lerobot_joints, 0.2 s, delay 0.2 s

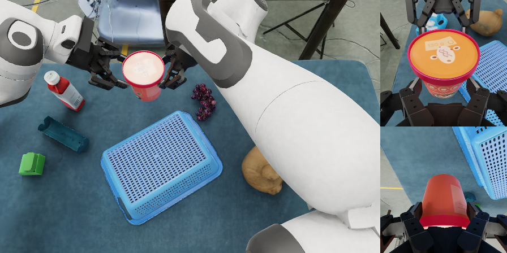R joints 9 35 6 -86 44 122 34, 689 49 225, 0 65 -76, -100 -1 -1, 70. L joints 40 40 -45 -91 -21 118 58, 688 151 232, 0 -72 -69, -100 0 0, 70. Camera 267 -50 843, 38 3 -92, 0 -100 -3
{"right_j1.pos": 8.9, "right_j2.pos": 34.6, "right_j3.pos": 6.1, "right_j4.pos": -85.8, "right_j5.pos": 43.9, "right_j6.pos": 122.2, "right_j7.pos": 34.2, "right_grip.pos": 82, "left_j1.pos": 39.7, "left_j2.pos": 40.5, "left_j3.pos": -45.0, "left_j4.pos": -90.6, "left_j5.pos": -21.3, "left_j6.pos": 118.0, "left_j7.pos": 57.8, "left_grip.pos": 82}

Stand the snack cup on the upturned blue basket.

{"right_j1.pos": 8.2, "right_j2.pos": 14.6, "right_j3.pos": 8.4, "right_j4.pos": -116.1, "right_j5.pos": 52.7, "right_j6.pos": 129.3, "right_j7.pos": 25.1, "right_grip.pos": 83, "left_j1.pos": 53.2, "left_j2.pos": 18.0, "left_j3.pos": -54.2, "left_j4.pos": -120.9, "left_j5.pos": -38.4, "left_j6.pos": 125.1, "left_j7.pos": 69.2, "left_grip.pos": 82}
